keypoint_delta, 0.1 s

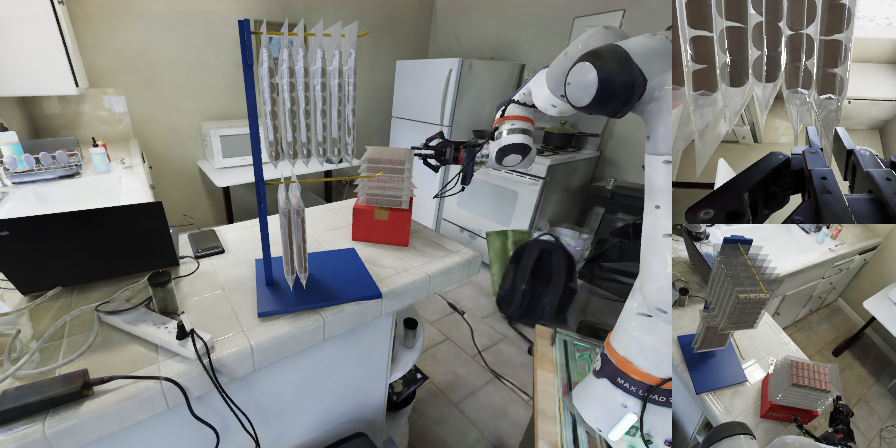R 255 230 1053, -97 0 22, 0 -100 -1, 16. Camera 466, 0 42 91, 100 0 0

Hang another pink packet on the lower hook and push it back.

R499495507501505499501496500
